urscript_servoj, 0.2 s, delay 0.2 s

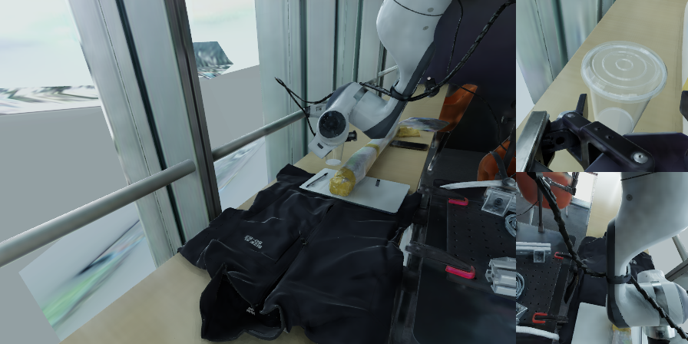R joints 7 50 -22 -98 -90 138 -38, 674 -286 119, 29 -86 -42, -94 -34 7, 88. Camera 328 621 443, 58 -70 -42, -79 -60 -8
servoj([0.1309, 0.8711, -0.3756, -1.7189, -1.5628, 2.4089, -0.6719])
rq_move(3)

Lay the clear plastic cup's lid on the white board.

servoj([0.0890, 0.9070, -0.3795, -1.6515, -1.5506, 2.4396, -0.7127])
